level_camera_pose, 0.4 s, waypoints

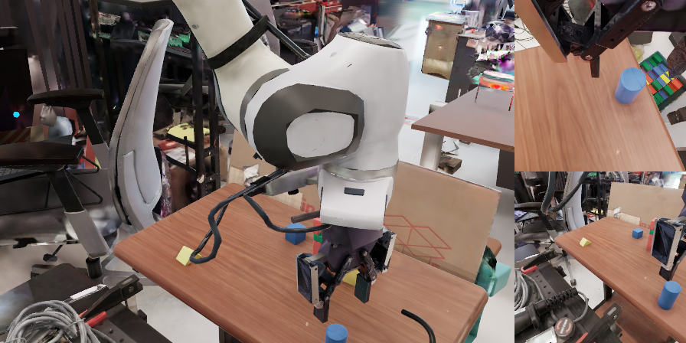R 112 445 474, -2 100 -3, -85 -3 -53, 68. Camera 546, 0 46 89, 100 0 0
R528611369498600497415497447068

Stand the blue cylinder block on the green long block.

R528624367500600500415500447068
